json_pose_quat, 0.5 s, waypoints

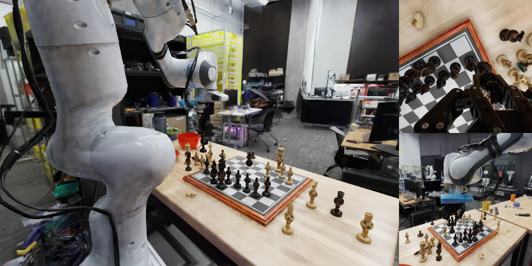R 423 185 158, -2 1 -100, 46 89 0, 25. Camera -109 -381 387, 65 72 -24, 75 -67 0
{"arm": {"position": [0.423, 0.185, 0.158], "rotation": [0.012, -0.239, -0.971, -0.003], "gripper": 0.025}}

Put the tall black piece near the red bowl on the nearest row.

{"arm": {"position": [0.381, 0.131, 0.154], "rotation": [-0.003, -0.361, -0.933, 0.002], "gripper": 0.000}}
